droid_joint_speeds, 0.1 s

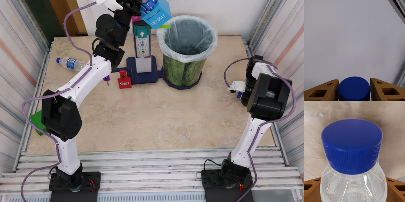R joints -19 122 87 -53 17 -84, 360 -485 29, -7 -29 -96, 90 -44 6, 55. L joints -28 111 102 36 -9 -31, 519 52 513, 85 -28 45, -50 -71 50, 29. Camera -168 -5 967, 49 0 -87, -2 -100 -1

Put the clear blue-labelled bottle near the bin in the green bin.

[0.00, 0.00, 0.00, 0.00, 0.00, 0.00, 0.47, 0.00, -0.02, -0.02, 0.00, 0.00, 0.00, 0.76]
